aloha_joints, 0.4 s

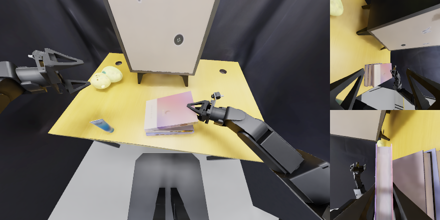R joints -2 40 27 -122 -113 -22 26, 440 -90 144, 46 85 -27, -1 -30 -96, 29. L joints -2 -66 6 109 134 16 -46, 506 326 273, 56 -75 -33, -1 -41 91, 99. Torso joints 88. Base. Camera 221 24 503, 50 0 -87, 0 -100 0
[-0.027, -1.154, 0.102, 1.906, 2.340, 0.285, -0.806, 0.99, -0.030, 0.695, 0.468, -2.134, -1.969, -0.383, 0.457, 0.29, 0.088, 0.000, 0.000, 0.000]

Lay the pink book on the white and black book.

[-0.027, -1.154, 0.102, 1.906, 2.340, 0.285, -0.806, 0.99, -0.019, 0.677, 0.472, -2.109, -1.952, -0.332, 0.459, 0.00, 0.088, 0.000, 0.000, 0.000]
